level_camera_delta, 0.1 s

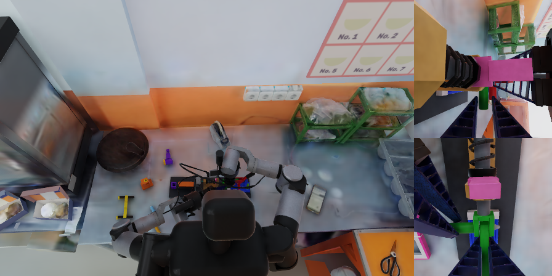R 132 1223 477, -1 100 0, 0 0 100, 10. L 102 1220 444, 82 22 52, 26 -97 0, 20. Camera 1320, 1 85 53, 100 -1 0

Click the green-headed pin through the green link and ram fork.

R500500500501500500515 L500500500500500500499
